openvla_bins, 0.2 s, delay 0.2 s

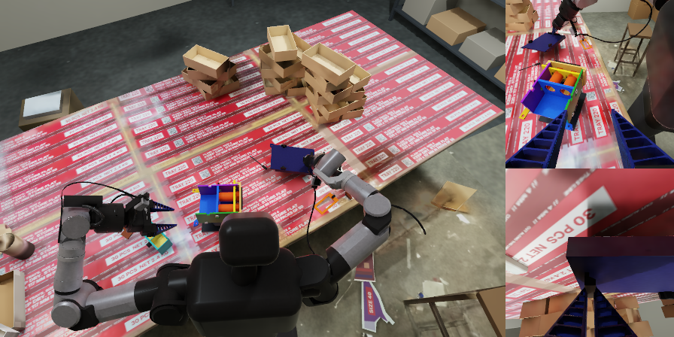R 282 -42 1390, -1 -5 100, -99 -11 -1, 10. L -267 163 980, 86 5 52, 29 78 -56, 58. Camera 1220, -3 -55 -83

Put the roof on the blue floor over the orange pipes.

120 132 124 124 124 136 0 124 123 131 135 127 121 242
